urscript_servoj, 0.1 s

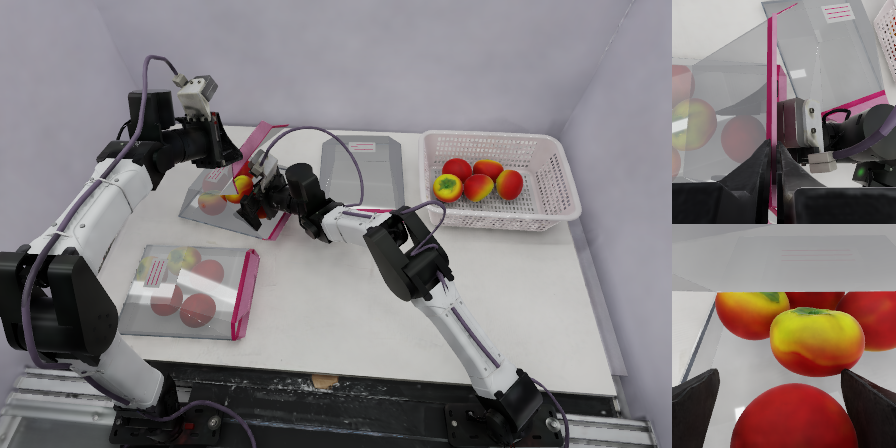R joints 41 152 114 29 -26 -5, 482 211 68, 38 91 -15, 92 -39 0, 89. L joints -4 95 84 -22 26 -6, 461 194 246, 72 -49 -49, -37 -87 32, 4. Camera -129 -27 838, 57 3 -82, 1 -100 -3
servoj([0.7207, 2.6560, 1.9860, 0.5009, -0.4568, -0.0882]) # right
rq_move(5) # right
servoj([-0.0623, 1.6536, 1.4673, -0.3790, 0.4526, -0.1039]) # left
rq_move(245) # left

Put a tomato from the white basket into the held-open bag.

servoj([0.7218, 2.6463, 1.9872, 0.4898, -0.4686, -0.0875]) # right
servoj([-0.0607, 1.6618, 1.4694, -0.3789, 0.4262, -0.1106]) # left
rq_move(255) # left
